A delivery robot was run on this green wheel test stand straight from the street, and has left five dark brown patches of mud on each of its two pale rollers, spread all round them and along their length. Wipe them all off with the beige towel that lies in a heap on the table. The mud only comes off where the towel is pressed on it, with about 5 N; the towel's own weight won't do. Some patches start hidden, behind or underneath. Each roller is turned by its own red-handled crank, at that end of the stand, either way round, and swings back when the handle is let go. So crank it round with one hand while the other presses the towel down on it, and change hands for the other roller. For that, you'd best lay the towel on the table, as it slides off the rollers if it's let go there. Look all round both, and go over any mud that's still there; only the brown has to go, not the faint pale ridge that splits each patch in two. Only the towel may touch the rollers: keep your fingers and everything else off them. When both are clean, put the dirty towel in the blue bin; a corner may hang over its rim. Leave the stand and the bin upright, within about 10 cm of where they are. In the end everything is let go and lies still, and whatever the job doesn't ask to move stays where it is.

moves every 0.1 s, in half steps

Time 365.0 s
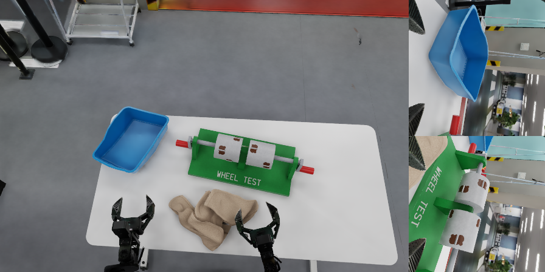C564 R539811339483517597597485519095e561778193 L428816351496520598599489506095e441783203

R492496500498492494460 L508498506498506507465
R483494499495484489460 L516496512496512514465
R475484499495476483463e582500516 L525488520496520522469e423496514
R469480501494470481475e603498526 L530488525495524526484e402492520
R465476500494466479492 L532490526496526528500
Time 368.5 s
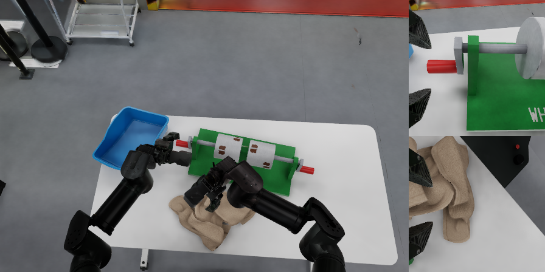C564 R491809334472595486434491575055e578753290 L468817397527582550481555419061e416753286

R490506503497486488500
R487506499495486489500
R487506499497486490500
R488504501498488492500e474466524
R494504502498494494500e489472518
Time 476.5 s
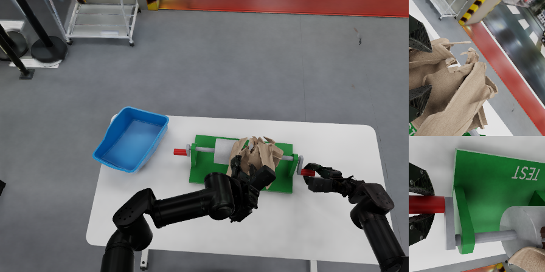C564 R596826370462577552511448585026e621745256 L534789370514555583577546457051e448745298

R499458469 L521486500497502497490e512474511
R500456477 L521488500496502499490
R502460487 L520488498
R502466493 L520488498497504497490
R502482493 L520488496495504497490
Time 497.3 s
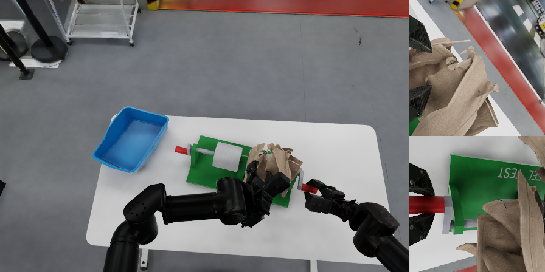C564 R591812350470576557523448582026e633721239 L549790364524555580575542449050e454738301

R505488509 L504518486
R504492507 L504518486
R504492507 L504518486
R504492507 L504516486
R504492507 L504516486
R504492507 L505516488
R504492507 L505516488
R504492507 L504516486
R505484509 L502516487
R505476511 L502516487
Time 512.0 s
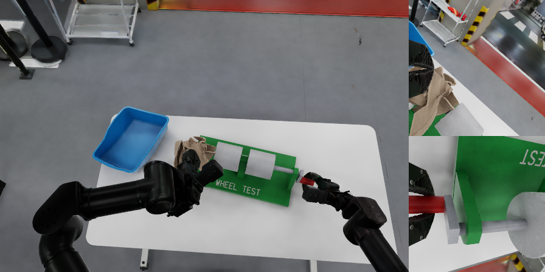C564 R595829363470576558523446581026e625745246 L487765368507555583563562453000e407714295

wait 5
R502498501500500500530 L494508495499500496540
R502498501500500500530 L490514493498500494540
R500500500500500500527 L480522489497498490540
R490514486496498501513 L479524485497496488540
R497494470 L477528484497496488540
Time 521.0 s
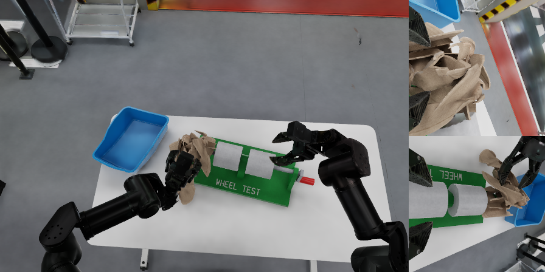C564 R554776372440576525526489596055e611742276 L480802382519557580590522463066e401738285

L489500497501498502460e512506505
L489500499501498502460e512506507
L492500500501498502460e513504509
L494500502500498500460e515504510
L495500504500498500460e515504510
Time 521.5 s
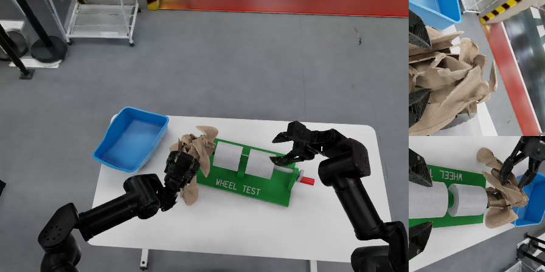C564 R554776372440576525526489596055e611742276 L480802381518558580590522463061e400738284

L495500504500498500460e515504510
L495500504e515504510
L497500503e515504510
L496502501e515504510
L496502501e515504510
L497500503e516504512
L497500503e516504512
L496500501e515504510
L497500503e515504510
L492476502
L488452503
L487414506
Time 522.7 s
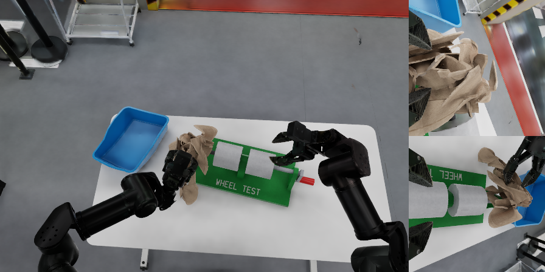C564 R554776372440576525526489596055e611742276 L478797381518559579590522463059e399736284

L487394506
L477388513
L473394514504502499490
L455412525502506499490
L438428539500506500490e474470482
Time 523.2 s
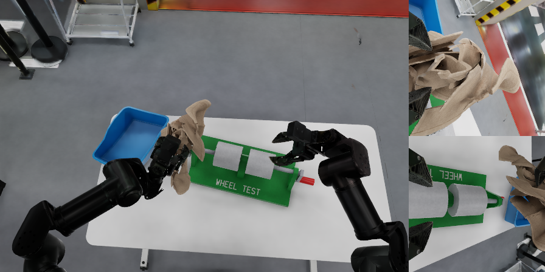C564 R554776372440576525526489596055e611742276 L470774384520558579589522461057e393725282

L427454544500504500490e479482483
L433472542500506500490
L439490534
L440490538500504500490
L442496536498506501490
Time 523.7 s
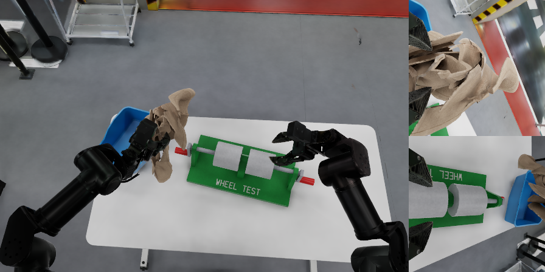C564 R554776372440576525526489596055e611742276 L456769393524559577587522456057e389721279

L438494537499504502490
L442496536498504501490
L438500537500504500490
L437502535500504500490
L439506532498504501490
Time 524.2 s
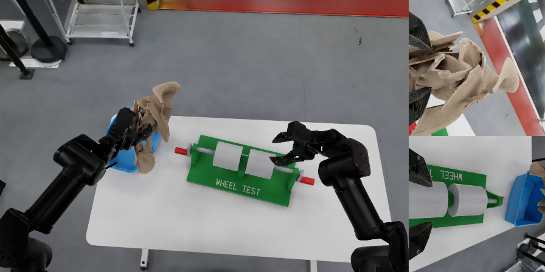C564 R554776372440576525526489596055e611742276 L439769403528560575584522451057e388719279

L438506537498504501490
L443508535500504500490e509510510
L449508533500504500490e512512511
L456512527
L462508526498502501490
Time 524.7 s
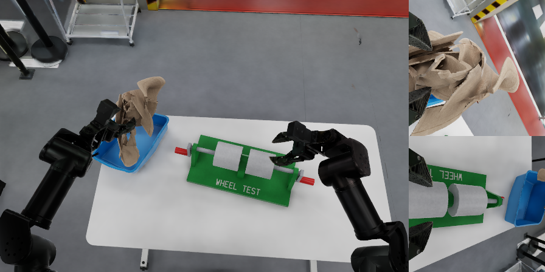C564 R554776372440576525526489596055e611742276 L425771410530561573582522448057e390720280

L470510519
L484502515500502500490
L487502512
L489502512500504500490
L488502510
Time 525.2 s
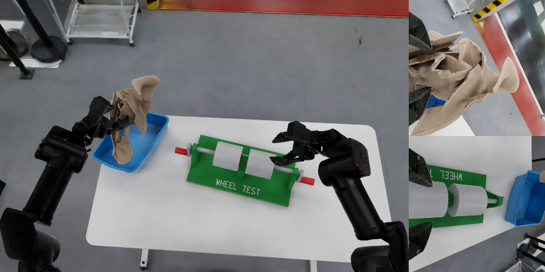C564 R554776372440576525526489596055e611742276 L419773413532562572581522446057e392720283

L490502509
L495500510
L495500510
L495500510
L498500507
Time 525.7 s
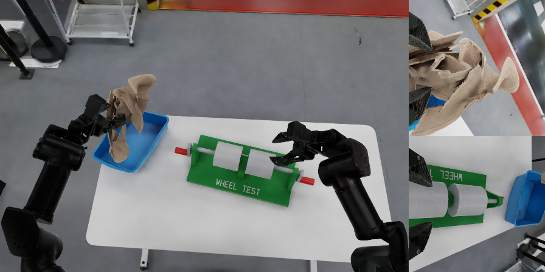C564 R554776372440576525526489596055e611742276 L416773415531562572581522446057e393720284

L503500503
L507498502
L506498500
L506498500
L506500500
L504500501
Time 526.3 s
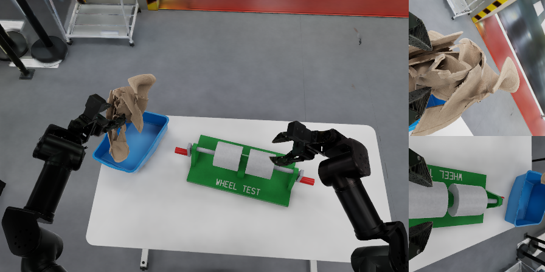C564 R554776372440576525526489596055e611742276 L416773416532562572581522446056e394720284

hold
hold
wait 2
L502516508
L506532513501496498490
L507558517499492496490
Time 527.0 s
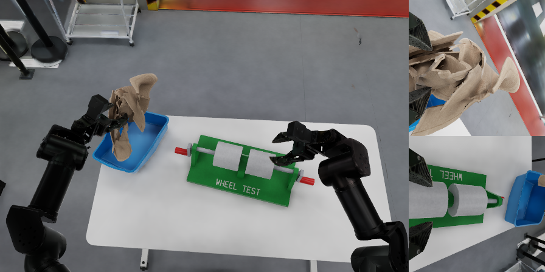C564 R554776372440576525526489596055e611742276 L417777418531561573582521447056e396722286

L506570519498490494490
L506574515499492496490
L502576508499494498490
L497578503
L496578499
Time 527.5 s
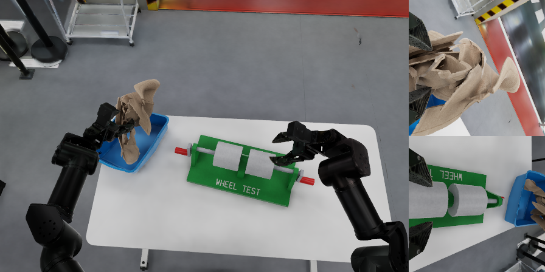C564 R554776372440576525526489596055e611742276 L419794421529559575585520451056e403731289

L495580497
L494576495
L496552495
L493542496
L493544496
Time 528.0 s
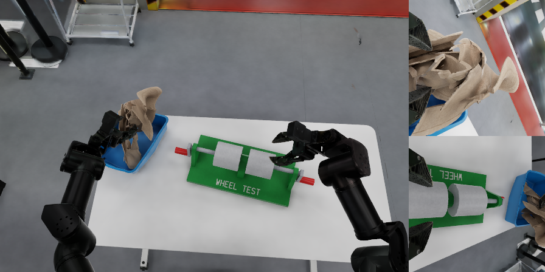C564 R554776372440576525526489596055e611742276 L419805421530559575585520451056e410737292

L491550492
L488546489
L490536488
L490534488
L491534490
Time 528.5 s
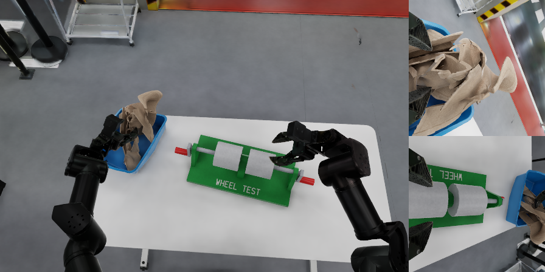C564 R554776372440576525526489596055e611742276 L419811421530558575585520451056e417740294

L493534490
L490534488
L490538486
L489540484494498502490
L487536485492500502490
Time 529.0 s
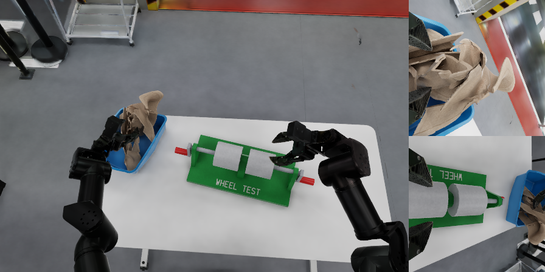C564 R554776372440576525526489596055e611742276 L420813422530557576585520452056e423742296

L487534483492500502490
L487534483492500502490
L487534483492500502490
L487534483492500502490
L487534483492500502490
L487534483492500502490
L487534483492500502490
L489532482492498502537
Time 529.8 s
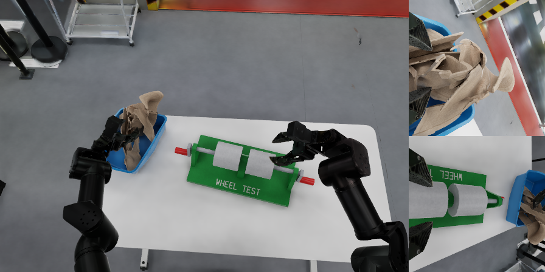C564 R554776372440576525526489596055e611742276 L419813422530558576585520452058e424742296

L489532482492498502537
L489530482493498504533
L492524486495500504517
L492520488496500501505
L493518490
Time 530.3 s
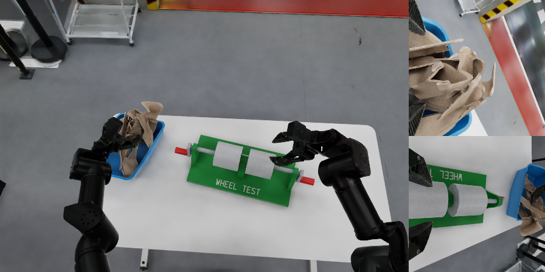C564 R554776372440576525526489596055e611742276 L419816420529559575585520451093e424742296

L494512493
L494508495
L494508495
L494508495
L494506495
L494506495
L494506495
L489494491
L488488481
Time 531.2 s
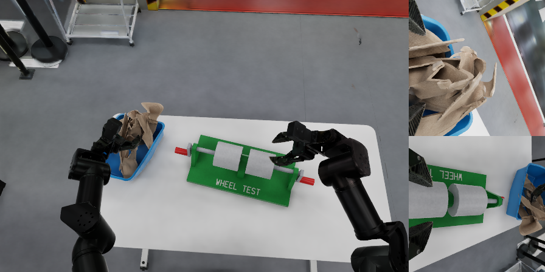C564 R554776372440576525526489596055e611742276 L418816419529560574585519452093e419741293

L483472470e373482441
L490450451
L492428444
L488414445
L489408449
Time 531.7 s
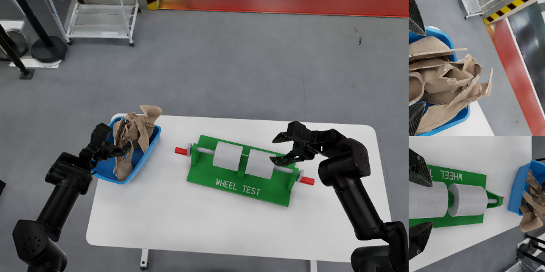C564 R554776372440576525526489596055e611742276 L412803406528562574585519452093e391734277

L491406455
L488404458
L488404458
L486404458
L488416466
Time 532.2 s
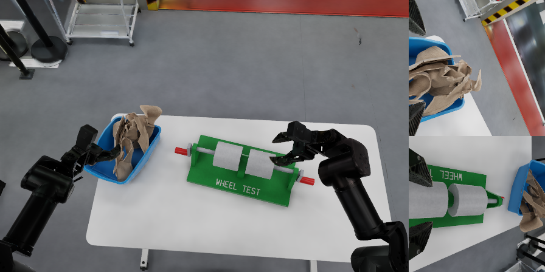C564 R554776372440576525526489596055e611742276 L408783394528561574585519451093e379724264

L490428474
L498458486
L502480499
L505494503
L502494501
L504494501
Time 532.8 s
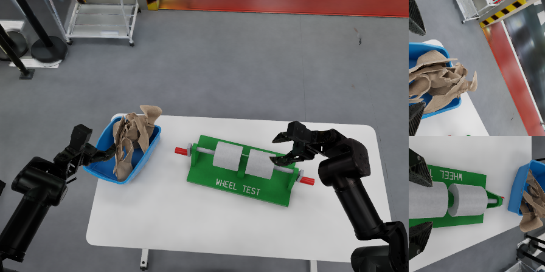C564 R554776372440576525526489596055e611742276 L407777391528561574585520452093e377721260

L502494501
L501494502
L501496502
hold
hold
hold
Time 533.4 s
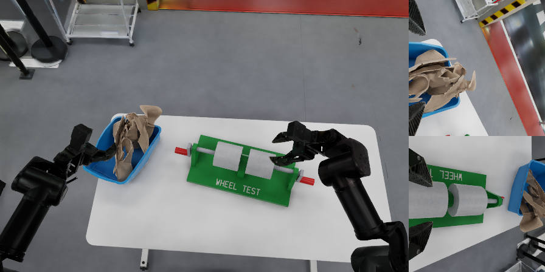C564 R554776372440576525526489596055e611742276 L408776391529560574585519451093e378721262

L508506521495494497460
L517514539490490495460
L533518555487488491460
L530520562485484492460
L526516553488486493460
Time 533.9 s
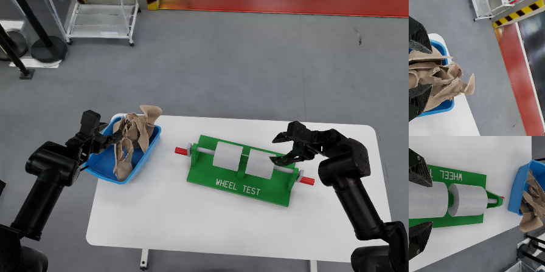C564 R554776372440576525526489596055e611742276 L412781401525566571590511458047e385723273

L525518551490488493460
L520526555487484491473
L526524549490488493487
L517536537493492496500
L505558526493494498500
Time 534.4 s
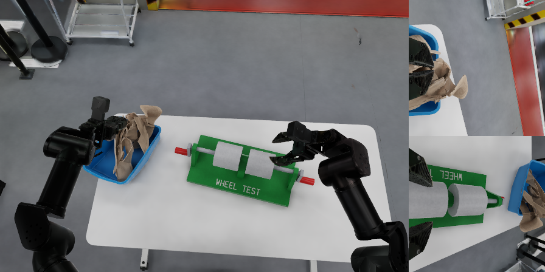C564 R554776372440576525526489596055e611742276 L418788414522571567595501468005e400724289

L507558517495496497500
L504556507
L500556506
L502562501
L504558499
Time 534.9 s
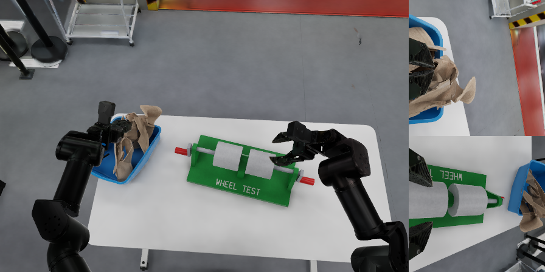C564 R554776372440576525526489596055e611742276 L419801416522571567595500469004e407729293

L501554498
L505556494
L508560491
L509560489
L508554485492500502500
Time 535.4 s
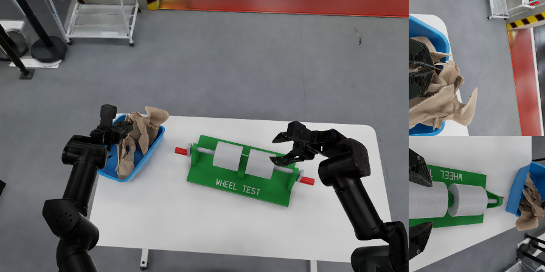C564 R554776372440576525526489596055e611742276 L419807419522569569595500470004e413733295

L505554482492500502500
L503554480492502502500
L502558477492502502500
L501558475491502505500
L502562472489500505500
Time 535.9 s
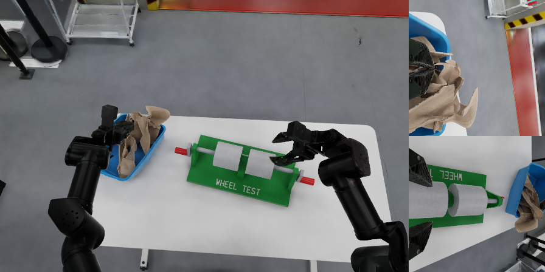C564 R554776372440576525526489596055e611742276 L419808421522568570595500469003e416734296

L502566472489500505500
L502570470488502503500
L499570467487502504500
L500500500500500500500
L500500500
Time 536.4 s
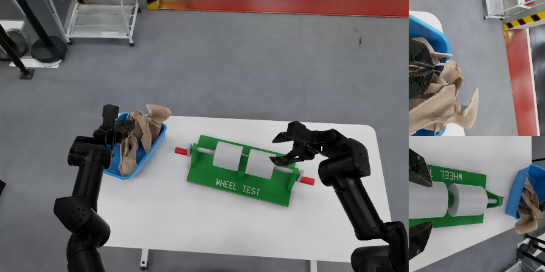C564 R554776372440576525526489596055e611742276 L420808422522567571595501469003e419734297

L498504494
L498510494
L498510494
L500510494
L500510494
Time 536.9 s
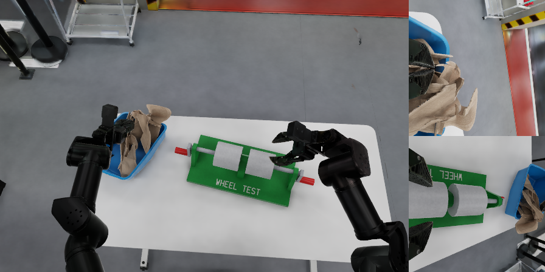C564 R554776372440576525526489596055e611742276 L419808422523566571595501469003e418734297

L500510494e507500502
L498508494e509500504
L496508495e509500504
L499508496e509502504
L499508496e509502504
